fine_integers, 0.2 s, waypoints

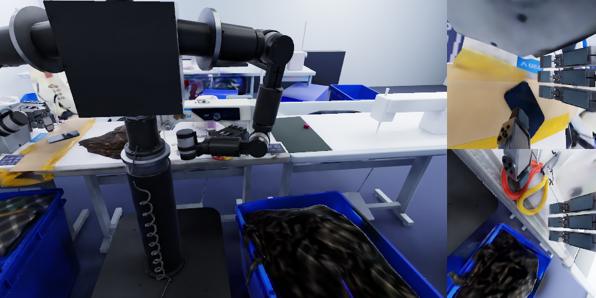R 211 -313 17, 4 1 -100, -6 100 1, 78, tips -110 -53 139, -133 -142 138, -108 -162 138, -83 -179 130. L 473 623 76, 3 0 -100, 72 69 2, 49, tips -110 62 134, -112 118 134, -87 136 134, -65 157 127. Camera -812 -185 621, 87 -10 -49, -11 -99 0
21080,-31315,1734,-923,31012,135,7830,-11008,-5307,13875,-13316,-14159,13819,-10834,-16171,13789,-8288,-17945,13008,47308,62272,7556,12212,28618,200,4852,-11006,6163,13389,-11239,11754,13361,-8743,13580,13365,-6547,15672,12683

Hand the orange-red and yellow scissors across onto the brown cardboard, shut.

20988,-31313,1433,-1043,31039,124,7738,-10965,-5256,13906,-13293,-14132,13823,-10820,-16154,13791,-8286,-17942,13009,46920,62120,7057,12221,28648,140,4760,-10995,6211,13359,-11235,11749,13359,-8722,13553,13361,-6547,15673,12686
